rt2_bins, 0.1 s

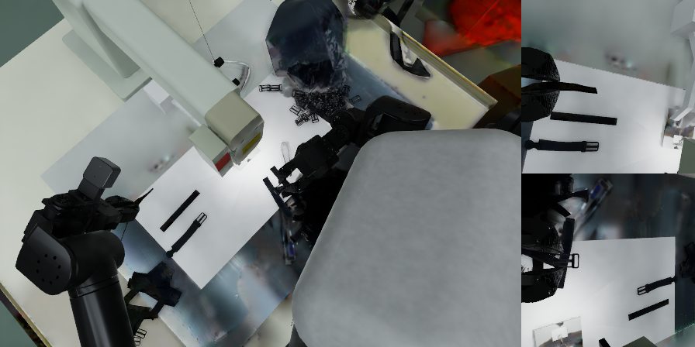R 254 -114 84, 14 55 -82, 99 -11 9, 18. L 484 188 114, 6 -33 -94, -98 -17 0, 9. Camera 176 59 916, 17 -18 -97, -72 -69 0

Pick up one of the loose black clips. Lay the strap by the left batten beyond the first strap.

0 129 140 129 129 129 130 255 127 117 126 127 128 117 255
